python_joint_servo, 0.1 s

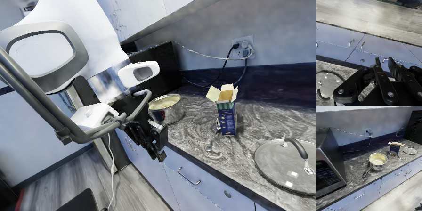R joints -5 -23 -10 -159 -13 144 -16, 383 -102 128, 9 -9 -99, -19 97 -11, 23. Camera 270 -377 356, 46 81 -36, 77 -57 -30
arm.servo_j([-0.082, -0.405, -0.169, -2.782, -0.226, 2.506, -0.287])
arm.gripper.move(0.023)

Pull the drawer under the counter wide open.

arm.servo_j([-0.129, -0.252, -0.005, -2.826, -0.539, 2.724, -0.120])
